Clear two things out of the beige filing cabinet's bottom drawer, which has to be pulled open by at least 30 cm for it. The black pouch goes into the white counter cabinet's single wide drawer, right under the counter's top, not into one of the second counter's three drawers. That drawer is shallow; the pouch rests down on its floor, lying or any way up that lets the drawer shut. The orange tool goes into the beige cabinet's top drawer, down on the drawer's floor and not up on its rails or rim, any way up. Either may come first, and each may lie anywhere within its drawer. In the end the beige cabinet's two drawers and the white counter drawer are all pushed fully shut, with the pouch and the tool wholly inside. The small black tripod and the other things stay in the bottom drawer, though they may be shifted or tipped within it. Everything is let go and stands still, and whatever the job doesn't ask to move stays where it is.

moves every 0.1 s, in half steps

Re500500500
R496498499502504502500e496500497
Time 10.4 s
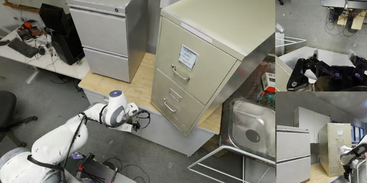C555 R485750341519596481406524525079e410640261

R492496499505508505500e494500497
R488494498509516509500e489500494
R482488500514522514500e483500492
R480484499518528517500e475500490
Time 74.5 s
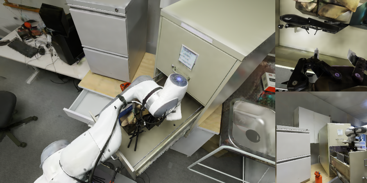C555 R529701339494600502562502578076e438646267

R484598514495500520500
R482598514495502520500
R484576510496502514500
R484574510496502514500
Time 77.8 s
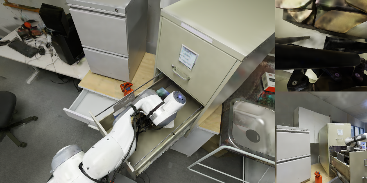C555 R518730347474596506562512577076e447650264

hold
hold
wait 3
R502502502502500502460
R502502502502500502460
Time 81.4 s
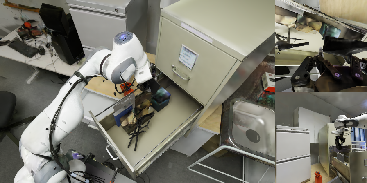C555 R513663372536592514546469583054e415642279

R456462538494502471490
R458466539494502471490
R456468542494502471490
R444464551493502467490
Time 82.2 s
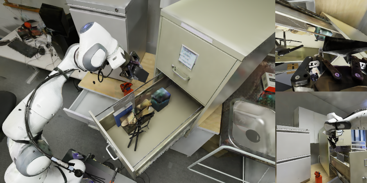C555 R497658387556582509536466587054e398645286

R452500538490504470490e427524532
R453516532490506470490e423528534
R458530526490508472490
R453546530488510472490
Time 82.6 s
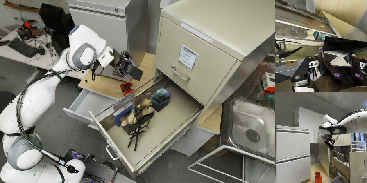C555 R490661392563577506533466588054e390647289

R462536523491508477490
R467542518491510479490
R472548512491510479490
R472562514491510479490
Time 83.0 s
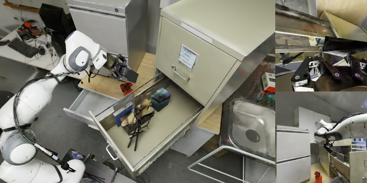C555 R483670396568573500534469589054e382651293

R480546511493508481490
R481552507492508483490
R481556505492510483490
R481566505492510483490
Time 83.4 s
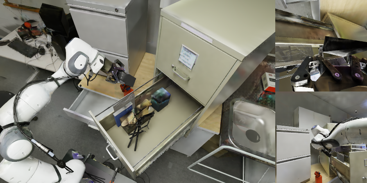C555 R478683397571570494536472589054e376655295

R487550506494508485490
R489552505494508485490
R489556505494508485490e462538527
R487568506492510485490e461542531
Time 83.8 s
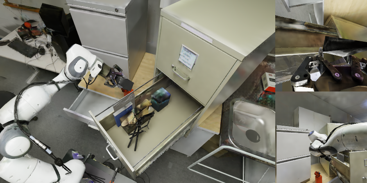C555 R475694397572568489538474589054e372658297

R493554505494508487490
R493558507494508487490
R491564507493506489490
R489576507493508489490
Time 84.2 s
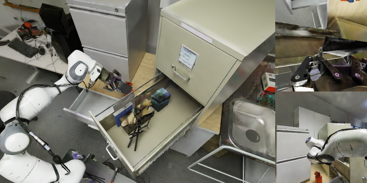C555 R472705397574565483540477589054e368662300

R491558507497506492490
R493562507495506491490
R493566505495504491490
R491578505495506491490
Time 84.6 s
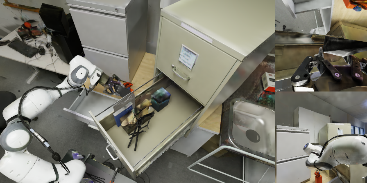C555 R470714397574564480542480589054e366665303

R493562505497504492490
R495564503495504493490
R494568503495504493490
R494580503493504495490e478546529
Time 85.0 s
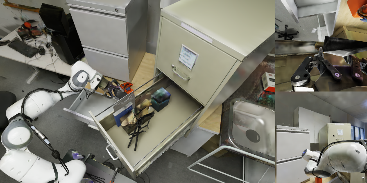C555 R467726396575562476543483589053e363669305

R497564504495502493490e480542526
R500566502495502493490
R498570500495502493490
R496582497495502495490
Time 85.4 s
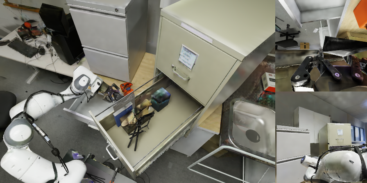C555 R465739395575561473543487589053e361674308

R500564500495502495490
R500568498494500497490
R501572496494500497490
R499584494494500499490
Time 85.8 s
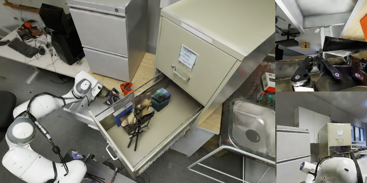C555 R464750394574560471543491590053e359678310

R501566496
R503570496494500497490
R501574494494500499490
R499586494492500499490
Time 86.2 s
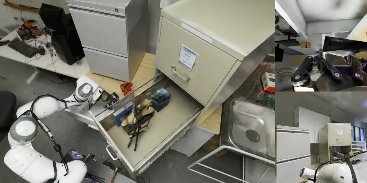C555 R462762392574560468543495590053e359682313

R503568496
R505570497496500497490
R505574497496500497490
R503578496496500499490
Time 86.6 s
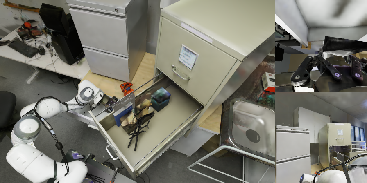C555 R461773391573559467542498591053e358686315

R503588496
R505588497496500497490e496558528
R508570499e495552523
R510562503
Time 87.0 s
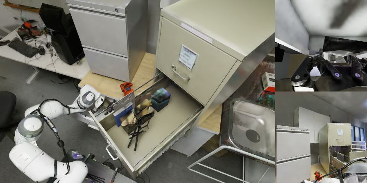C555 R460786389573559466542501591053e358692318

R511554508
R509548509
R509538511
R508532513
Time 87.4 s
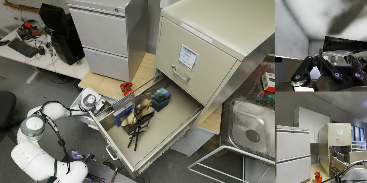C555 R460793388573559466542501591053e357696320

R508528513
R508526513
R508524513
R509524511
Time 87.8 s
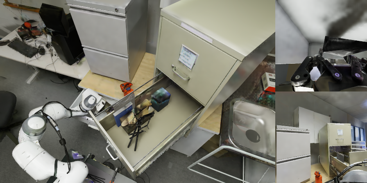C555 R460796389573559466542501591053e357698321

R509524511
R509522511
R507520511
R507520511
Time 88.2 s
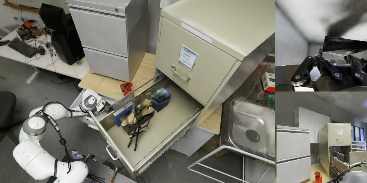C555 R461796389574558466542501591053e357699321

R507520509502502500523
R505520509502502500523
R505520509502502500523
R507514507500502498517
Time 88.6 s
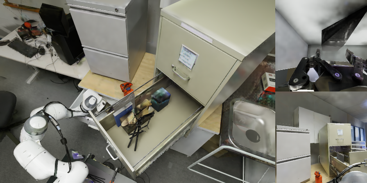C555 R461799389573559466542500591071e358700322

R505504507500502498509
R501498504
R498496502
R496494497
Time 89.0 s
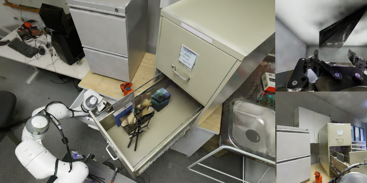C555 R462800391574558466542500591076e359701323

R497494495
R497494495
R497494495
R497494495
R497494494
R497496495
R499496496
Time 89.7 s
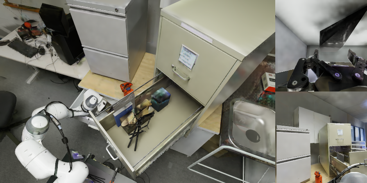C555 R462799390574558465543500590076e359701323

R498496498
R498496498
R498496498
hold
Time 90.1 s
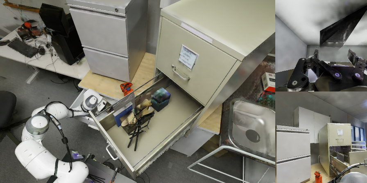C555 R462799390574558465543500590076e359701323

hold
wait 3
R487482504
R474462511
R453426506494490501500
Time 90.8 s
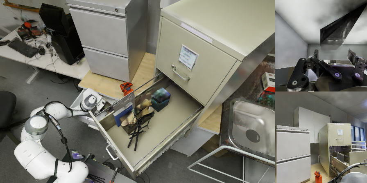C555 R460796391574558465543500590076e357699321

R437396501488480502500
R422382483483466504500
R414380462479458505500
R410412447483456506500
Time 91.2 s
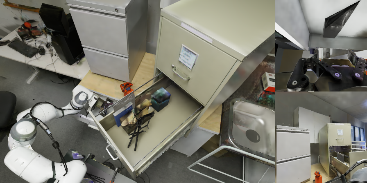C555 R449779391578555472530505595076e351691310

R411444445489458509500
R414470452495458509500
R444488468497466508500
R445494474501466508500
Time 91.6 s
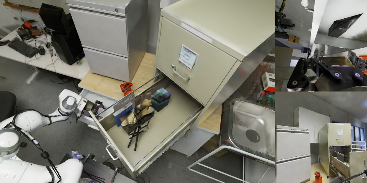C555 R436773384580557482516509598076e345681294

R442496482503466506500
R430494482505462507500e493458404
R439494486503468506500
R433496485505468507460
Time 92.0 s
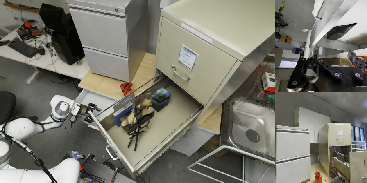C555 R425772380581559495501507600075e343676281

R429498486507466507460
R421500485509464509460
R435500489507468507460
R431504488509468507460
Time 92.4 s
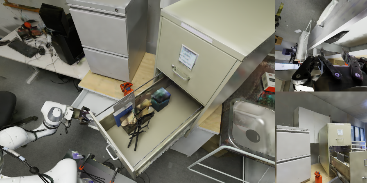C555 R414772376579561507487504599043e343673268

R427506490511468508460
R417506488511464508462
R434504493509470505470
R430510492509468505479
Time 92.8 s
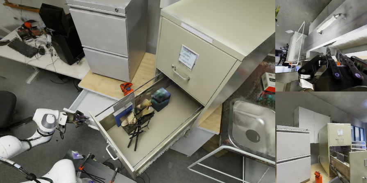C555 R402774373575563520474501596008e344671257

R426516494511466506487
R418518495511464508500
R416530494509460505500
R414542496507458505500
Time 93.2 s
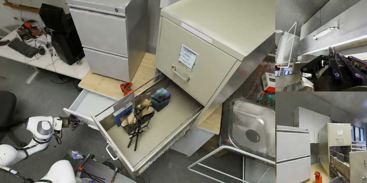C555 R391777371569564534459497591000e345671249

R423550499508460503500
R438564508504460501500e477534489
R453576518503462496500
R464582525501462494500
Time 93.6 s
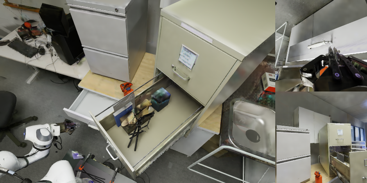C555 R382786369562565544445496583000e344673246

R482564530503470492500
R493562548503472492500
R497566562503472492500
R498554558501476492500
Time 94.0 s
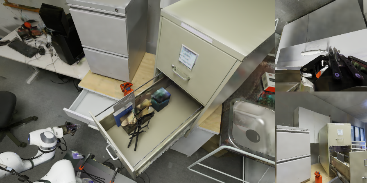C555 R379797372557564552434498575000e338681250

R505538567501482494500
R508520574503488494500
R506510572503490496500
R505508565500490498500
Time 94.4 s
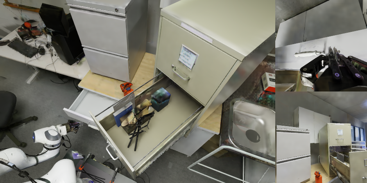C555 R382799379556562554432498573000e334686256

R502508555498490498500
R501510549498490498500
R500510544498490498500
R500510544498488498500
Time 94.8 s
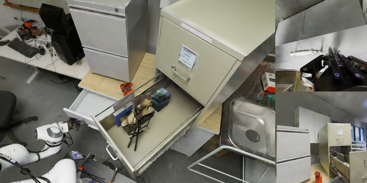C555 R383799383556563554432498573000e334687261

R501512549499488496500
R505510553501488496500
R515508581501486496500
R524506604501486496500
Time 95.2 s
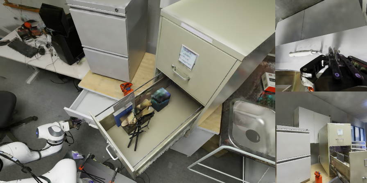C555 R384800386555563554431498572000e334688264

R524506602501486496500
R529506613501486496500
R530506617503484494500
R531506623503484494500
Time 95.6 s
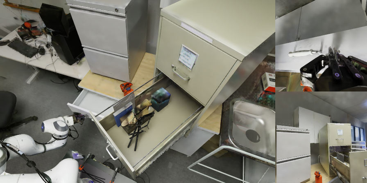C555 R388800395554563555430498571000e334689274

R526506607503484494500
R527506611503484494500
R526506615501484494500
R529506623501484494500
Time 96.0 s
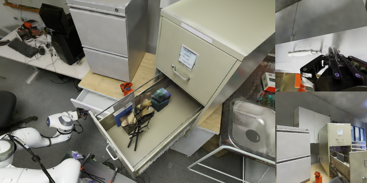C555 R393800407553563557428498570000e335692284

R523506608501484494500
R525506612503484494500
R526506617503482494500
R527506623503482494500
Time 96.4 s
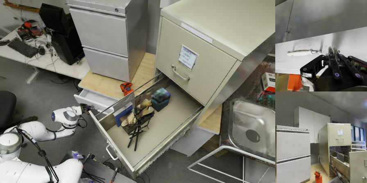C555 R397800418553562558427498568000e338695294

R521508608501482494500
R523508612501482496500
R523508612501482496500
R520508606501482496500
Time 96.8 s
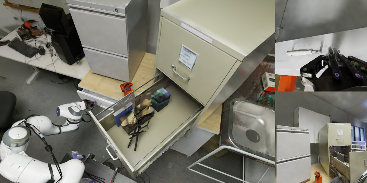C555 R402800430552562560425499566000e343697304

R518508601503482496500
R515508595503484496500
R509508578501484496500
R506510570501484496500
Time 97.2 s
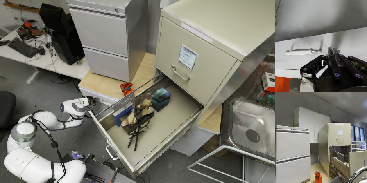C555 R405799438551561561424498565000e347699311

R503510563501486496500
R499510552501486496500
R499512550501486496500
R499512548499488496500
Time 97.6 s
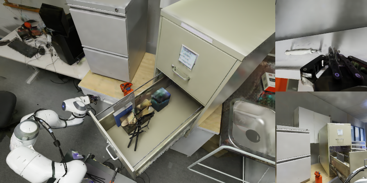C555 R407799442550561562423498564000e349700313

R496512544498488498500
R498512544498488498500
R498512544498488498500e518524529
R496512542499488496500
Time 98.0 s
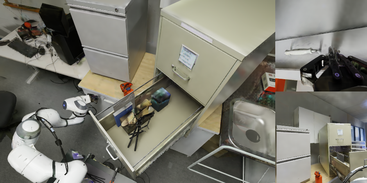C555 R407799445550561562423498564000e350700315

R498512542498490498500
R498514544501490496500
R498514542500490498500
R498514540500490498500
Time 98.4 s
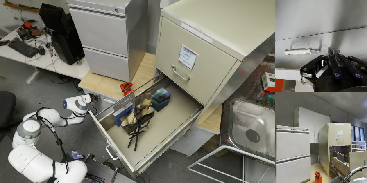C555 R407799446549561562422499563000e350701315

R498514540500490498500
R498512540500492498500
R498512540500492498500
R498512540500492498500
R498512540500492498500
R498512540500492498500
R498512540500492498500
R488502514500492498500
R480492487500494498500
R470484466500494498500
R475458432498500498500
R483436401496506497500
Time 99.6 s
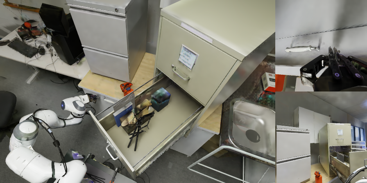C555 R405795443550559563422499563000e348698311

R497416376496512499500
R507406362494518501500
R514406355492522503500
R514408353491522505500
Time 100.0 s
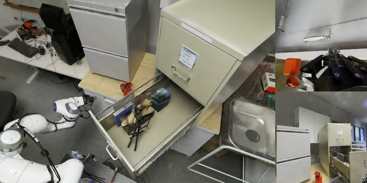C555 R406779427557558558428500570000e343687295

R514410355491522505500
R514412357491520505500
R512414358489518505500
R511414362489516505500
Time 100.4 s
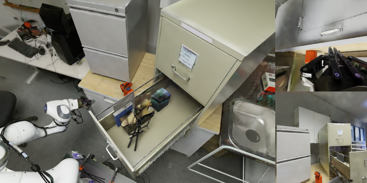C555 R410763408564558550438501579000e343675276

R509414366489514507500
R508414370491512507500
R508414372491510507500e541460348
R507414376493510505500e542478346
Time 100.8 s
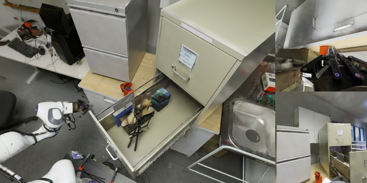C555 R413749388567561541446502584000e349666254

R507410380495508503500
R508402382498506502500
R510394384500504500500
R512386385502502498500
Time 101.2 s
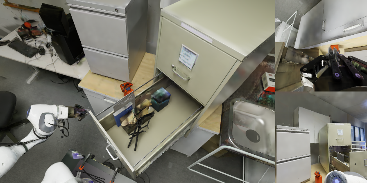C555 R415738370568565534452505588000e356665233

R512382385505500497500
R514378385505500497500
R516378383506500497500
R520376384506500497500e529624363
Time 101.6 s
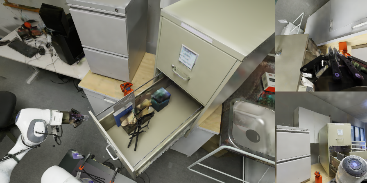C555 R417726354568567530455506589000e363672214

R524378382508498497500e525632378
R530378383508498497500
R538382384508498497500
R546382385508496497500
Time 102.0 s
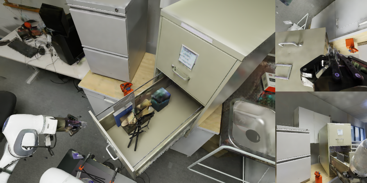C555 R421711336568568528457506590000e368687199

R560384391509496495500
R569386396509496495500
R569410439507496495500e526542469
R568432479507496493500e520502489
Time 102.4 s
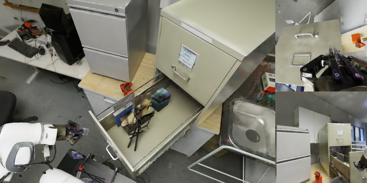C555 R432698321567568529457504590000e371699192

R557454512505496493500
R548468531505496495500
R539472540505496495500
R535472539505496493500
